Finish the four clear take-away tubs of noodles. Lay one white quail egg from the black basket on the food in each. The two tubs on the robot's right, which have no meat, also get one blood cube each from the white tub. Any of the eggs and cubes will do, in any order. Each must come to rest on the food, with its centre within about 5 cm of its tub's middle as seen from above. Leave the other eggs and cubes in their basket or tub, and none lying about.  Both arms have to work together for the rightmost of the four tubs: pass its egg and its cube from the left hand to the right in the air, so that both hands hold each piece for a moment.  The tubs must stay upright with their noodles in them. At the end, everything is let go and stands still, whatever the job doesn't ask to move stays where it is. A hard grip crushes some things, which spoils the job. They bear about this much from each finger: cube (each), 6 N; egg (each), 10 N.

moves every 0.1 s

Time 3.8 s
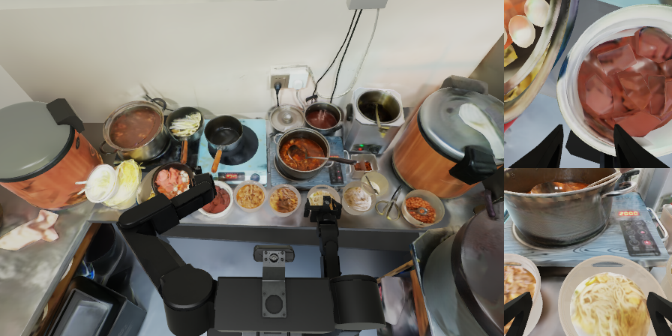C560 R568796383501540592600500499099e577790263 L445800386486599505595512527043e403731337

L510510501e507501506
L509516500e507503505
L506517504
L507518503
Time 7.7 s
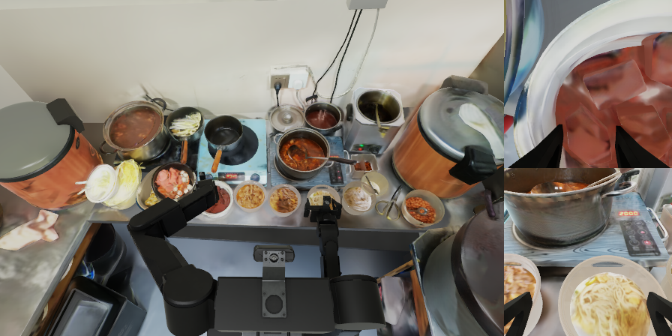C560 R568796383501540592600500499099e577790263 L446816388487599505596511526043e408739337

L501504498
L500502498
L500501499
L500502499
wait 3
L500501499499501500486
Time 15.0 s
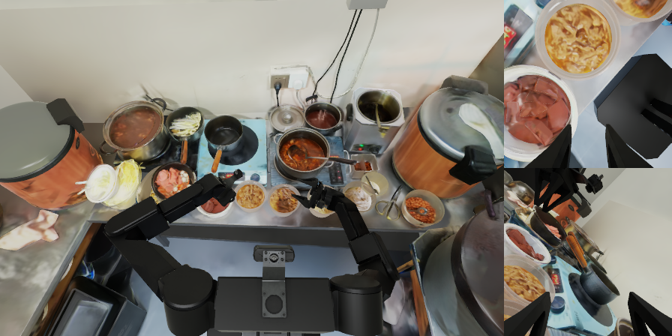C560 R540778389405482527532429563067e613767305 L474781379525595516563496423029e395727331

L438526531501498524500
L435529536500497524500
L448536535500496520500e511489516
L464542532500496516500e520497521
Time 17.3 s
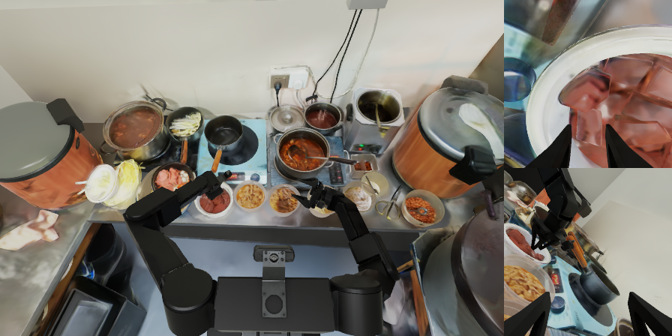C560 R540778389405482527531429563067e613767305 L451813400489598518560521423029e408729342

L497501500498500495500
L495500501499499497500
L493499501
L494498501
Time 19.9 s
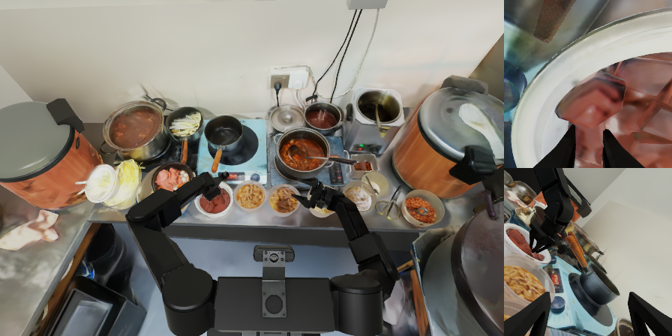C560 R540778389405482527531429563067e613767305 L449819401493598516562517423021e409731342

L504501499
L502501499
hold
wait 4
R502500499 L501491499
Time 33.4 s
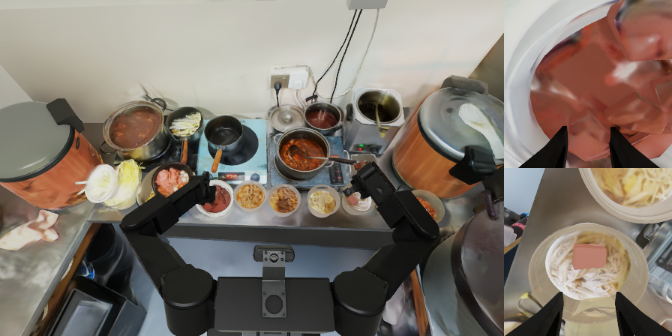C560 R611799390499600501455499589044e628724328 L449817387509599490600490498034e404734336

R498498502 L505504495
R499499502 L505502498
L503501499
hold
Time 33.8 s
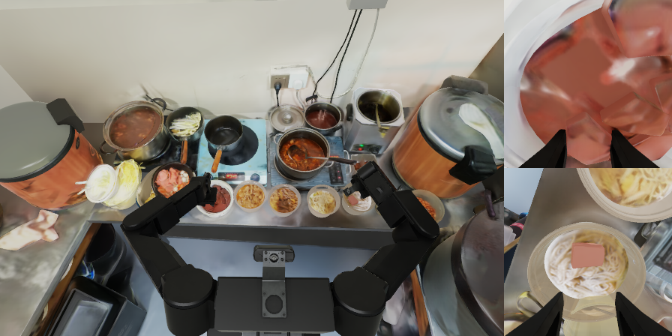C560 R611798391499600501455499589044e628724328 L450818386510599489599490498034e405735336

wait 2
L500501500
L500503500
L500502500
hold
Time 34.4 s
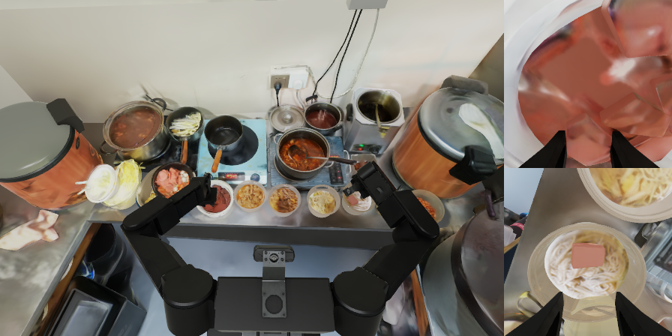C560 R611798391499600501455499589044e628724328 L450818386510599489599490497034e405735336

L501501500500500500495
L501501500500500500495
hold
hold
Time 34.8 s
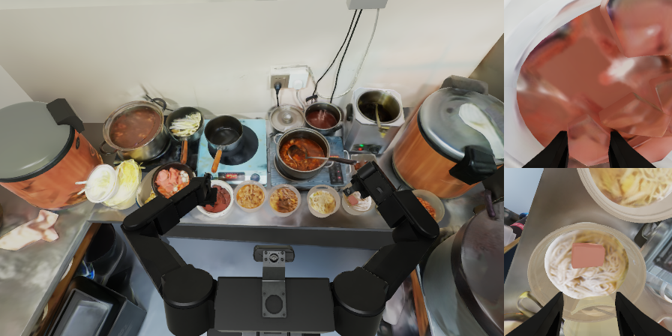C560 R611798391499600501455499589044e628724328 L450818386510599489599490497031e405735336

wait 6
R500500500501500504500 L499491501
R499499500503500508500 L498481503
R498498498504501513523 L496471506
R498499494505501517523 L495463509
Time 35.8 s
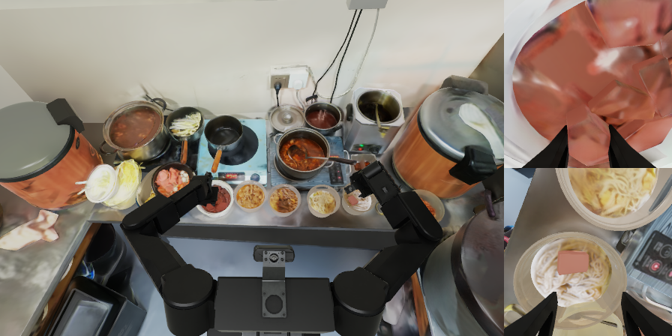C560 R608796393483598507456486589060e631724325 L451814385510599487599490497031e404733337

R484500490505500519513 L490451512
R467496490506499522500 L489443512
R457493493507497523500 L501433513504502498500e487456504
R458493492507498523500 L512428511506503495500e489454505
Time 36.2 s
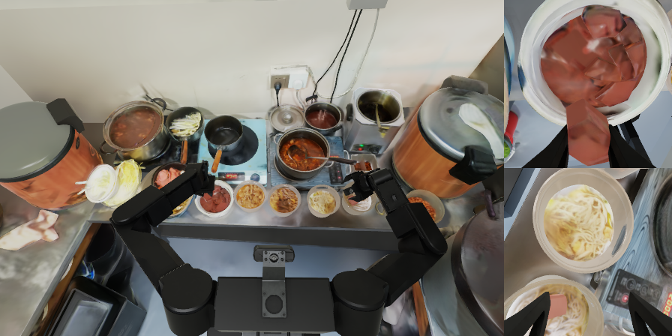C560 R594793391452586515463464586067e634730317 L452793389513599489599487497031e401722338

R462493491507499523500 L529434506508507494500
R464494490507499523500 L543446496507508490500
R464494491507499523500 L555455492507510487500
R463494492507498523500 L562453497510511485500e508489509
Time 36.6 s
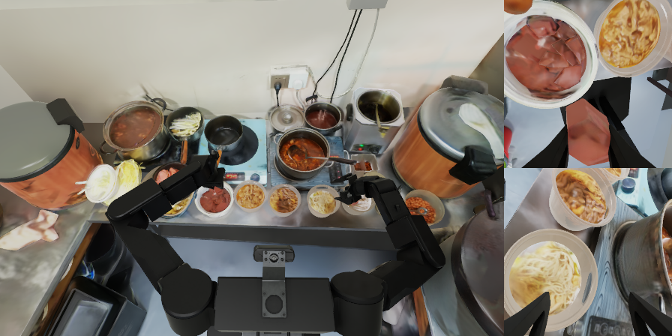C560 R580789390426563525479444580067e634738309 L468775388525597494596474487031e401716340

R460495491506498523500e494523488 L568460501513513480500e510498509
R456496491506498524500 L564470502515515479500
R458497491506497523500 L556488500512514477500
R459497491506498524500 L552500499511515477500
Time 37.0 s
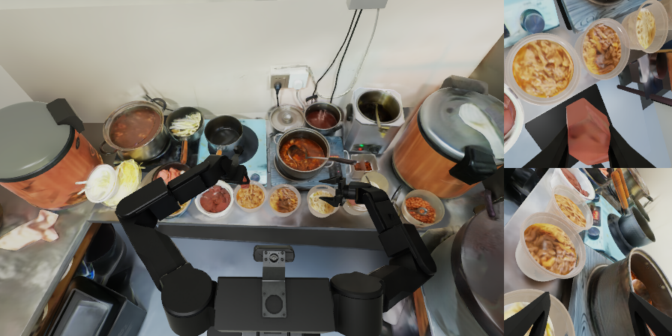C560 R564784389409531528498430572067e631748306 L495766388555584503577451459031e405721342

R460496492506499524500 L545508503511514478500
R463498492505499524500 L539510510511512478500
R464499494504499523500 L535514512510511478500
R463499497503500521500 L534517514511510479500
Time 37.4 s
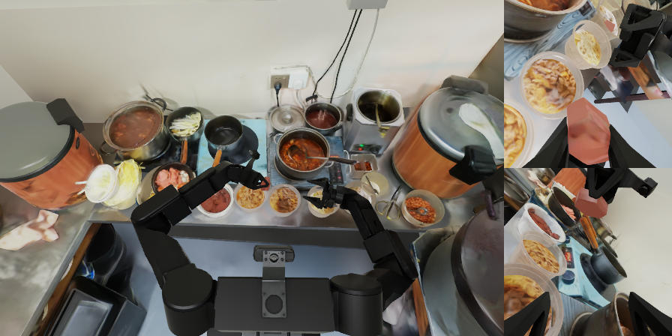C560 R549779388404496527521426564067e622759305 L514770388581559499544438435031e413734343

R467500500502500516500 L538519513510509480500
R471501502501500511500 L542520512509509481500
R486502502500501505500 L538518510506507486500
R496503500 L530517510503503492500
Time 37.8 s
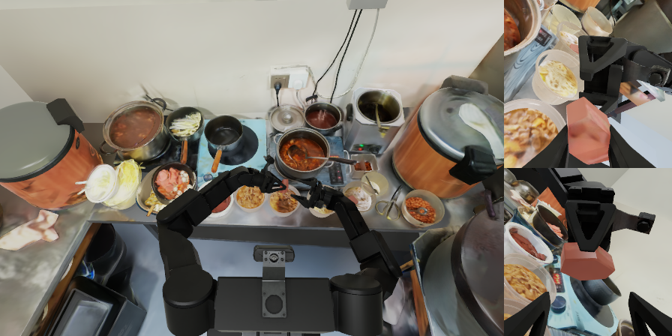C560 R539779389405483526530428562067e614765307 L532776389593536492517439423031e428745345

R502502499 L511509510502500497500
R502502499 L499504508
R502502499 L495499505
R501502499 L495498504
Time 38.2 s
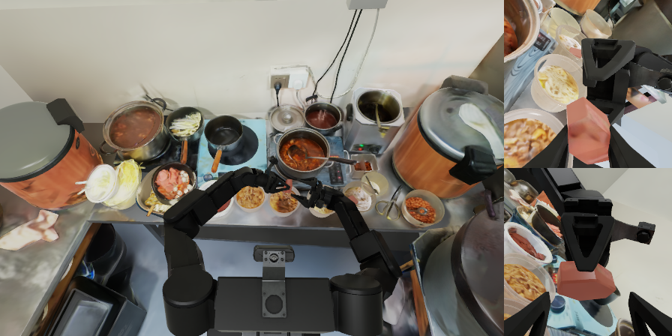C560 R540778389405483526530428562067e614765307 L535778390593535492516439423031e433746346

R501503498 L495497504
R501503498 L496497503
R500502498 L496498503
L496498503
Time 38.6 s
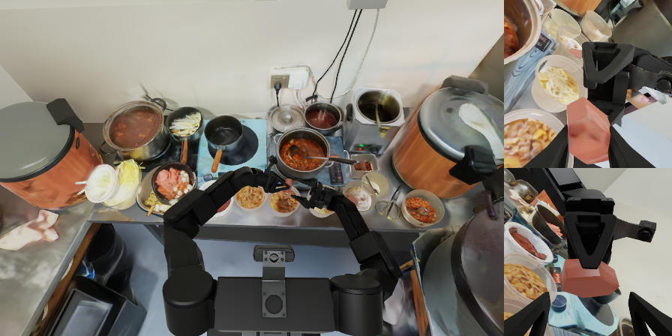C560 R540779389405483527530428563067e614766306 L535778390593535492516439423031e432746346

L497499502
hold
hold
hold
R498499501500496497500
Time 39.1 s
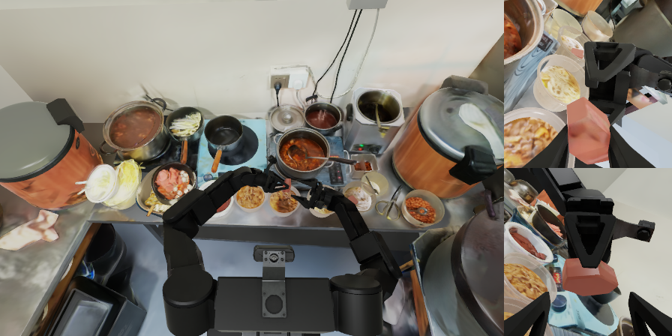C560 R540779388405483526530429563067e614765307 L534778391593535492517439423031e432746346

R496498502500493494500
R491495507500492491500
R491492511501492489500
R487494510502496493500
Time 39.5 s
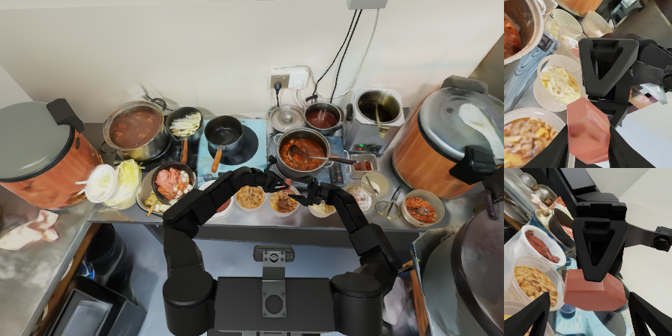C560 R536778389402492516517427566067e614762313 L534778391593535492517439423031e432746346

R484496508501499497500
R487500503
R490499501
R496499502
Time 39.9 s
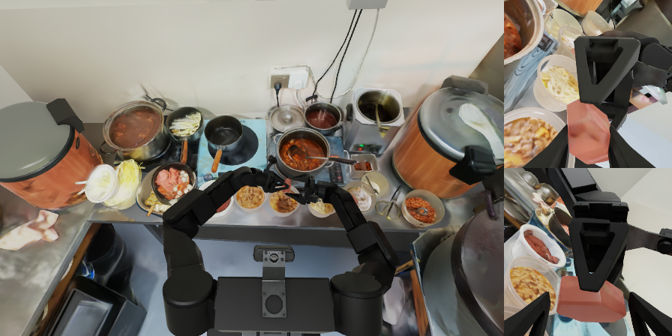C560 R533778390402493516516427567067e613762314 L534778391593535492517439423031e432746346

R498499502
R498498502501500499483
R498498502501500499483
R498499500501499500492
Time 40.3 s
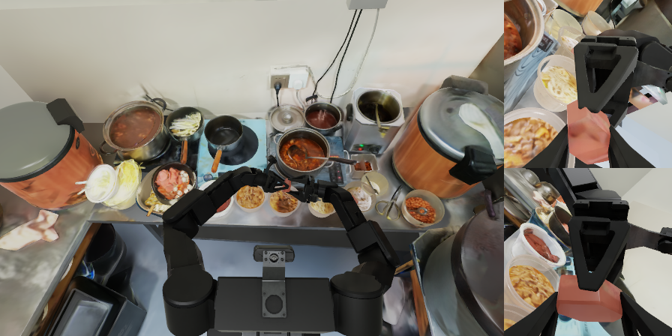C560 R533778391401494516515427566051e613762315 L534778391593535493517439423031e432746346

hold
hold
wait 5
L501500499500500500511
L500499499500500500511
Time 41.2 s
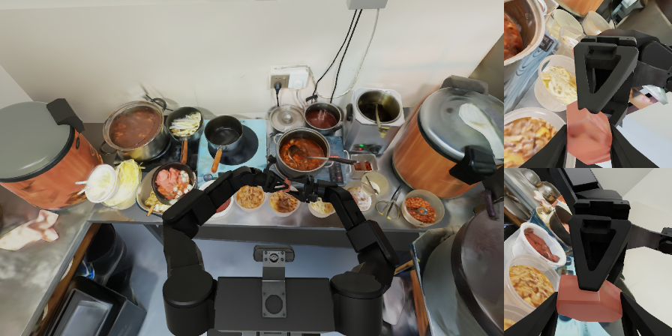C560 R532778391401494516515427566051e613761315 L534778391593535493517439423037e431746346

R510500499500500499500 L489495500500500500507
R521501498 L477491501
R529501497502500488500 L455492504500499503500
R536503496503500478500 L441493506500498506500
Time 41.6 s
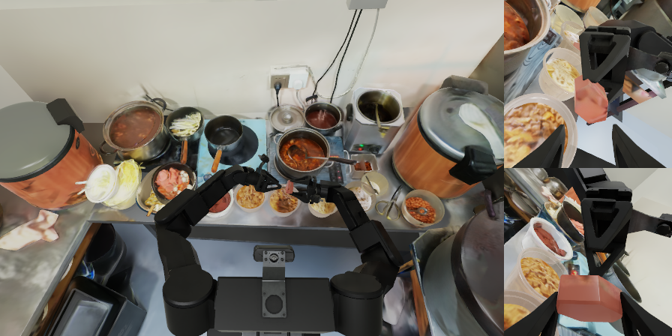C560 R538780389401504514506426567051e616758315 L522777391592538492519440422040e424743344

R534491492506497474500 L432497507500497509500
R527483490508495472500 L431500505499498510500
R523481486508494472500 L432502504499498510500
R524483486507495471500 L432505505499498512500
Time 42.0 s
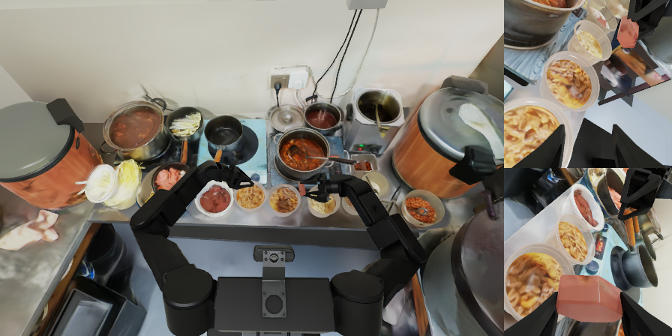C560 R549778386411544511472426561051e627745315 L495777394585552494529443423040e408736338

R524492487507495471500 L431508504498497515492
R522497488507494472500 L430509506497496516492
R522509490505495471500 L428515504496496519495
R522517492505495471500 L428517505496495522500
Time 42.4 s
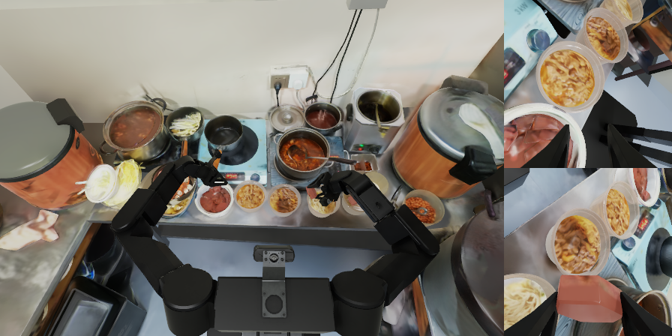C560 R558780384437577511439442553051e631734319 L467780396571570495544450425032e399727334

R521526495505495472500 L429518505496496524500
R523533496504495471500 L429518504496496526500
R522540496503496471500 L429521504496495528500
R517542498504495472500 L429520503496495528500
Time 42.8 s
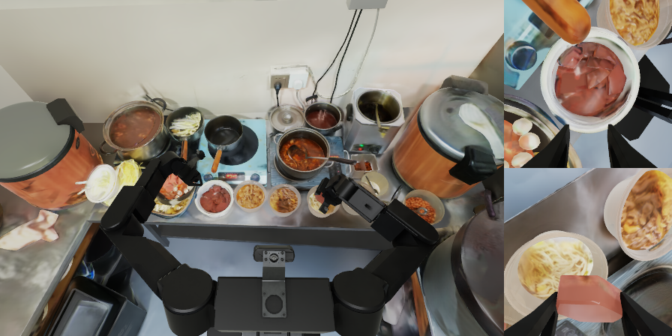C560 R569795384476596516416471547051e628730325 L440787398539592494563469428032e395720333

R510545498502495475500 L432520502496494527500
R512548499502497477500 L433520502496494527500
R511543501501499483500 L457523500496496523500
R506540497499500490500 L481526500496495519500e513497514
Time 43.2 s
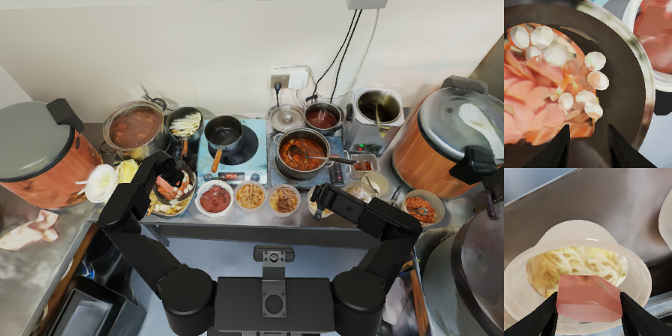C560 R572810386503598520409494541051e620733333 L416794400504600493576492435032e395717334

R505527495499500495500 L500526497497499510500e513500514
R504516491497501498500 L508522498498503503500
R505505494 L503520497
R504504495 L498522496
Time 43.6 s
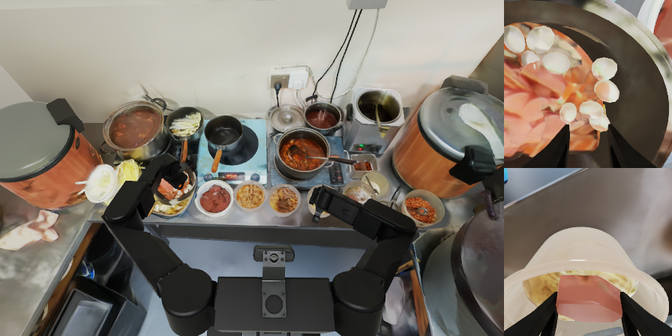C560 R573814386505598520409497541051e617736333 L417800401499600493576496435032e398717337

R503504496499501500511 L500519493497500502500
R503504496499501500511 L502514493497501501500
R503504495499500500506 L503509496
R503503496 L502508496
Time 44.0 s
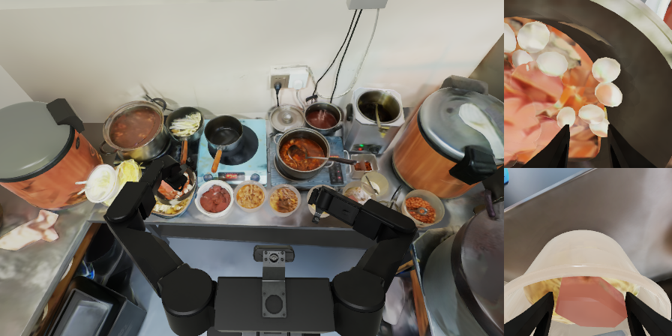C560 R573815385505598519409497541061e617736333 L417802400499600492576496435032e399718338

R501502498 L502508496
L502508496
L502507497
L501504498
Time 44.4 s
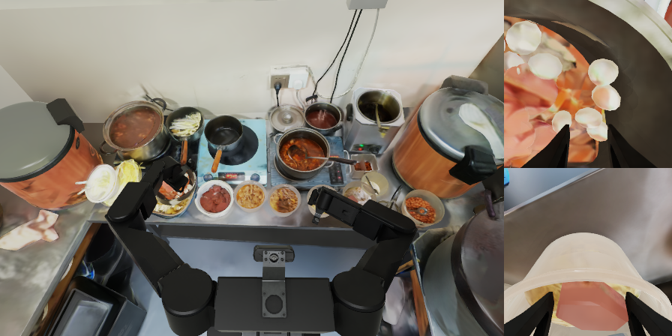C560 R573816384505598519409497541061e617736333 L417804399498600491576495435032e400719338

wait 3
L499501498
L499501498
L500501497
L499501497
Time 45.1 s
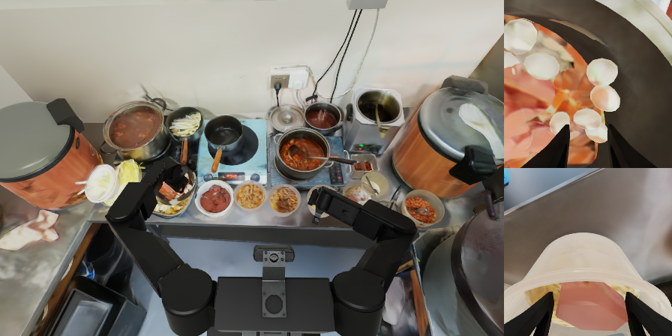C560 R573816385505598519409497541061e617736333 L417805399498600491576495435032e400719338

L499500497
L500500498
hold
L499499498
L498499498
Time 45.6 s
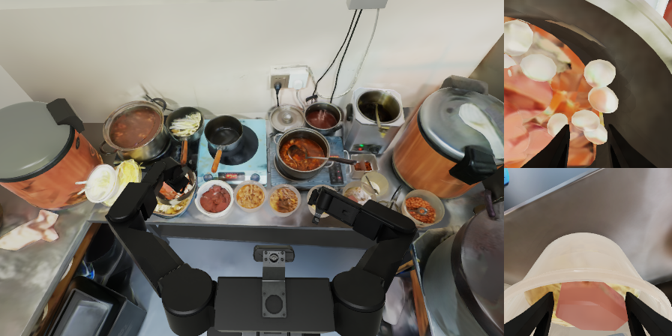C560 R573816385505598519409497541061e617736333 L418805398498600491575495434032e400719338

L499499498
L498500499
L497500499
L497500499
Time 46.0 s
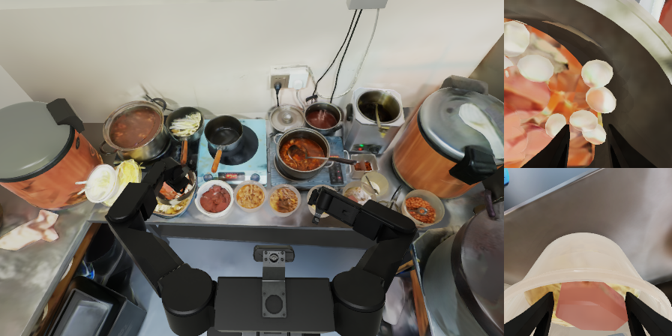C560 R573816385505598519409497541061e617736333 L418805398499600491575495434032e400719338

L497500499
L499500500
hold
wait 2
R500491500 L500502500500499500500
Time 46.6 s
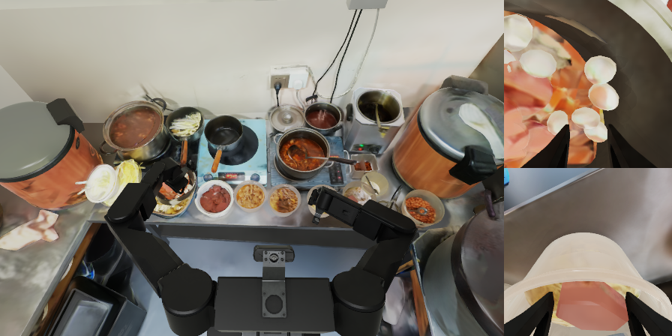C560 R573816384506598519409497542061e618736333 L417805398498600491576495435032e399719337

R500482501 L500505500499498500500
R498468501 L500507499
R495456504 L500508500
R493456502 L503508501
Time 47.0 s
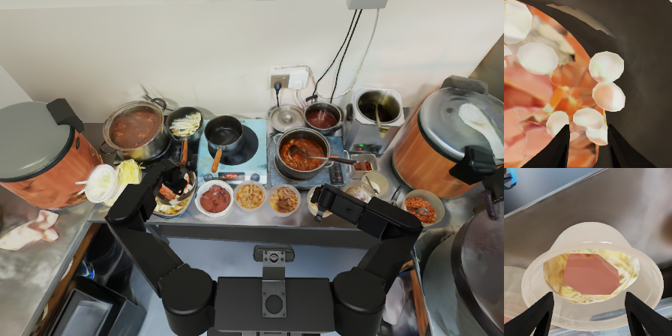C560 R574806383507598518409499542061e620731333 L416807397498599490577495436032e399720337

R492463498 L504509501
R493479498 L504509501
R494488502 L503510500
R496493503 L502507500
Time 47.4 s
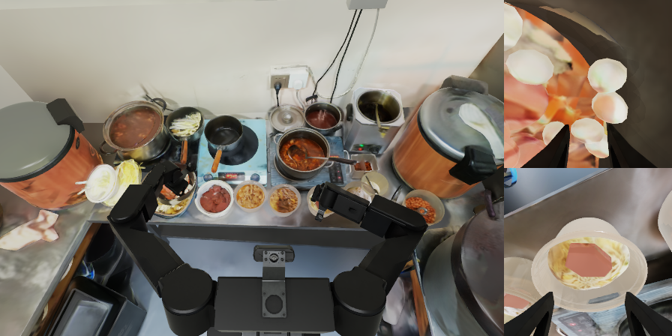C560 R573800382507598519409498541061e622728333 L416810397499600490577495436032e400721338

R496494503 L502503501
R497494503 L502501502500500501492
R497494503 L502501502500500501492
R497494503 L504501501500500500495
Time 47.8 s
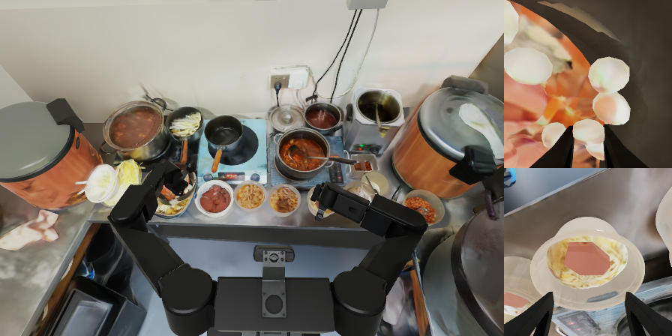C560 R573799382506598519409498541061e622728333 L416810397498599490577495436024e401721338

R498496502 L504501502
L504500502
L503500501
hold
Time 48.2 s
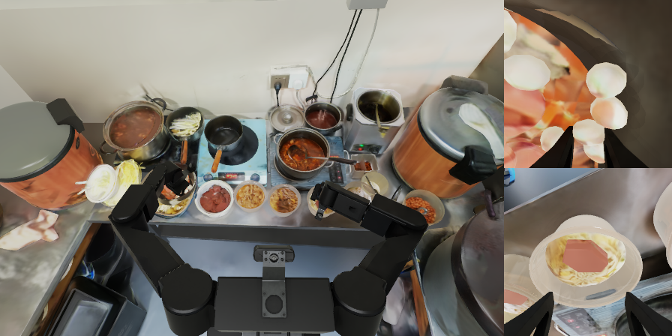C560 R573798383506598519409498541061e622727334 L417810397498599490577495436024e401722338

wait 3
L500500500500500500505
L500500500500500500505
L500500500500500500496
L500500500500500500494
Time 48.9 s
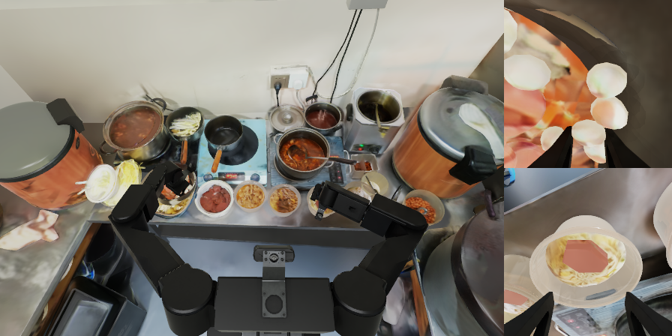C560 R573798383506598519409498541061e622727334 L417810397498599490577495436025e401722338

hold
hold
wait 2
R496497500499501504500 L500492502
R492494501499502508500 L499483505
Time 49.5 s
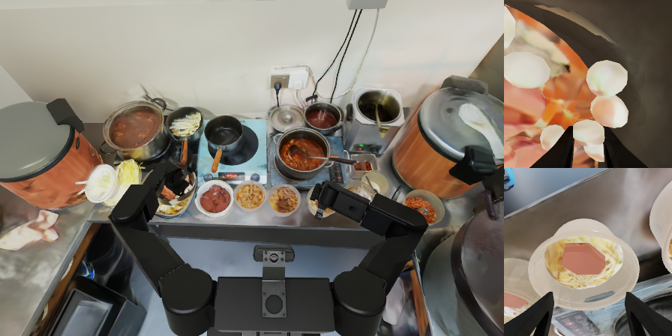C560 R571797383503598518409495542061e622727333 L416810397497599489577495436024e401721338

R486490504499503515475 L499470507
R483490501498503521475 L501459510
R487494500497505523487 L511450508503500497500
R489495499496506524500 L521447506503500494500
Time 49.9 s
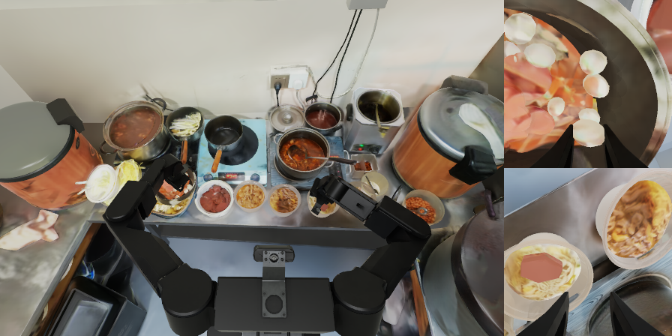C560 R561791384472594517416467544035e625731328 L420797398498599487577493437024e399716338

R491496502496507524500 L544453505505502491500e492475497
R494498502496507525500 L558462503505502489500e499479502
R498500502495507525500 L562470495503505490500
R501503501495507524500e509514478 L563475493502504489500
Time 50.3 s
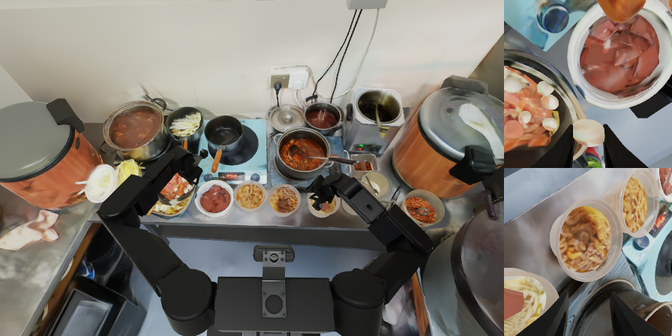C560 R553786385437576515438439549035e628738320 L440784398512599491576485437024e398710338

R501503502495507523500e506514480 L567475495503505487500
R503504502495507522500 L573474498504505485500e512494512
R500504501495507524500 L573476498504505482500e513497512
R498506501494506525500 L568479497505506482500
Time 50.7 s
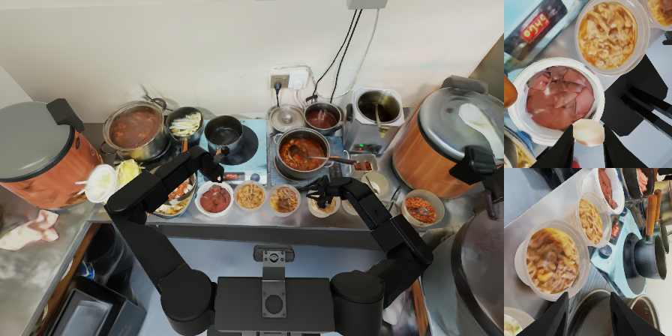C560 R551782386415550517466423555035e629744313 L468777396533594494568471432024e402711342

R497506501494506525500 L567487495504504479500
R493506502494506525500 L569491494503504476500
R491506501494505525500 L569495493503504473500
R491506502495505525500 L568497495504504472500
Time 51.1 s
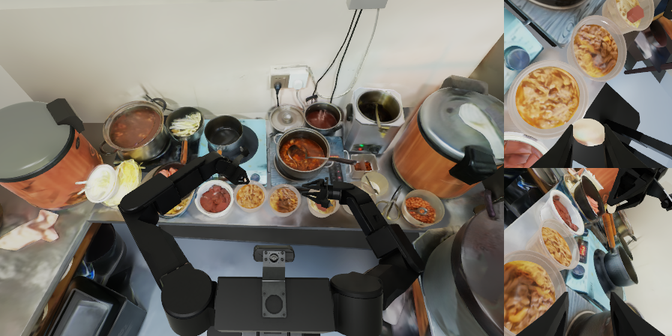C560 R548779386404520520496419559035e626752309 L493774394560580496553456428024e408717345

R488506503495505524500 L565500496503503472500
R485507503494505523500 L563502499502502472500
R483507504495504519500 L558505501502502476500
R483508504495504514500 L553509503502501479500
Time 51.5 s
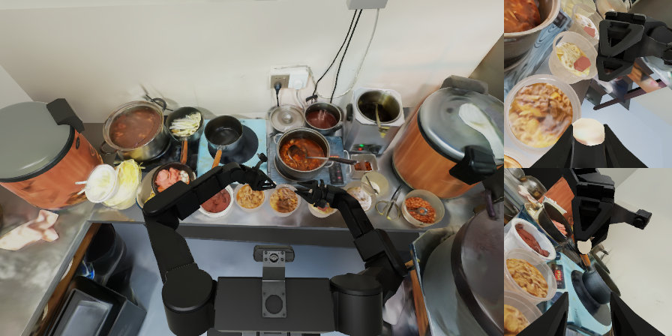C560 R541777389404486524526425561035e617762308 L523775389588546492524441423024e421734348

R491508502496503507500 L541511505502500485500
R498510499498501502500 L530513506500499490500
R503510498 L512507508500498495500
R503510499 L501502509
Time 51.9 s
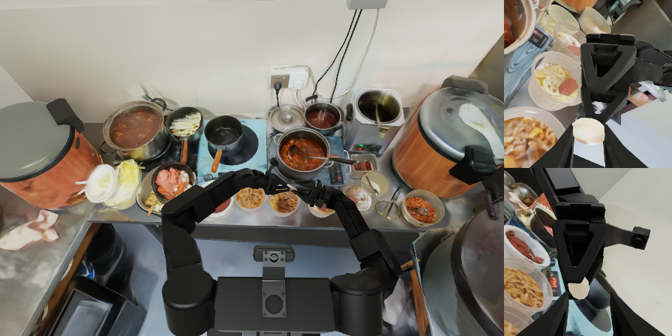C560 R539777389405482525530427562035e614765308 L535780388593535491515439422024e432741349

R502509498 L496497508
R502509498 L495497507
R502508498 L495497507
R501505499 L496498505
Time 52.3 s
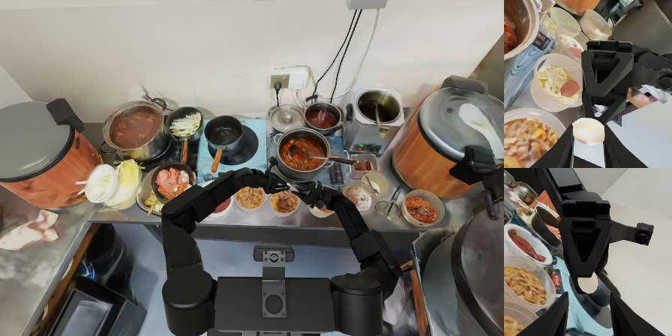C560 R539779389405482526531428563035e614765307 L535779389593535492516439422024e432741349

L498498503
L499498502
L499499501
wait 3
R494499503499498497500
R489498506499495493500
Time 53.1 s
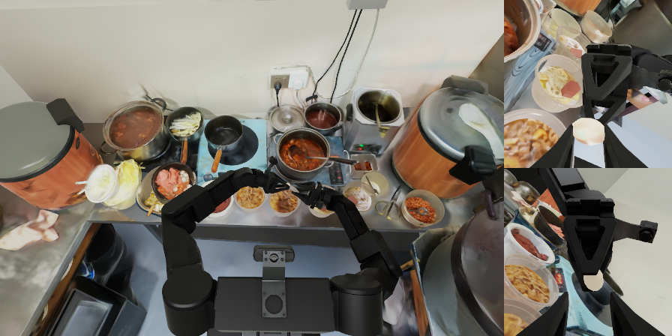C560 R539780388404485525528429564035e614765308 L535779390594534492516439422024e432741349

R481493509501496495500
R476487512503498499500
R481492505
R491497501
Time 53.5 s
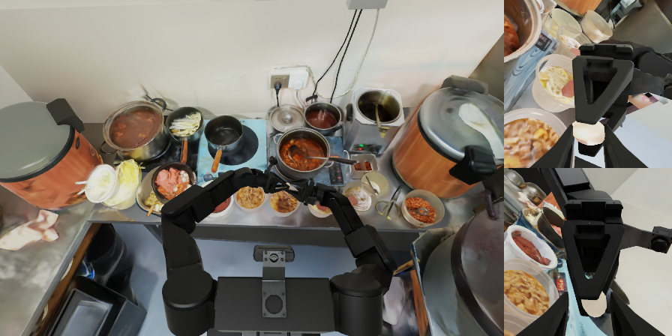C560 R532778391403486522525428565035e611765312 L535779390594535492516439422024e432741349

R501497503
R502497503
R502497503501500499481
R501497503501500499481
